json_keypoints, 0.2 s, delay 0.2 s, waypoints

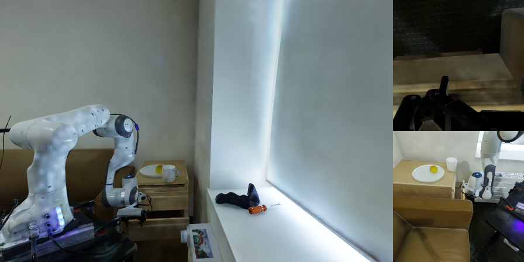R 456 150 109, 12 7 -99, -61 79 -2, 83. Camera -209 -852 852, 78 61 -12, 61 -79 0
{"arm": {"points": [441.4, 142.2, 227.5, 487.3, 109.8, 109.6, 424.0, 191.1, 107.7]}}

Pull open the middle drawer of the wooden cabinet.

{"arm": {"points": [436.6, 93.9, 230.4, 477.5, 45.7, 116.1, 417.5, 129.1, 106.1]}}
